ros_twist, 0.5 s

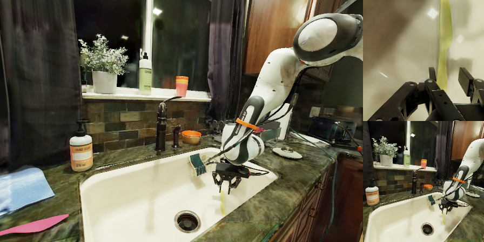R 517 47 -160, 0 -2 -100, 72 70 -2, 38. Camera 100 608 309, 82 -54 -19, -53 -84 7

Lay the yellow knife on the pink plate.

twist: {linear: {x: 0.001, y: -0.002, z: -0.040}, angular: {x: 0.00, y: 0.00, z: 0.01}}
gripper: {position: 0.038}
